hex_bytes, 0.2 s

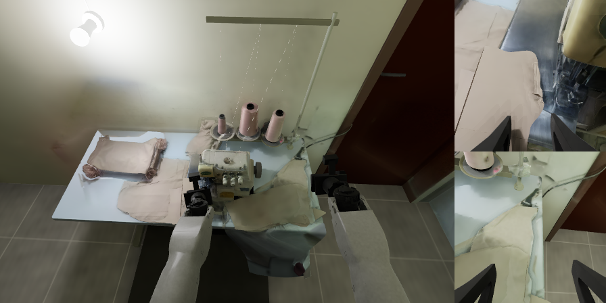R 358 731 430, 8 63 77, 99 -15 2, 69. L -123 861 428, -15 70 70, 98 0 22, 36. Base. Camera 982, 0 80 60, 100 0 0

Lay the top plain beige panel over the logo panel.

79D7EE8608207FB80537E8407EA7308098187FC985800800800
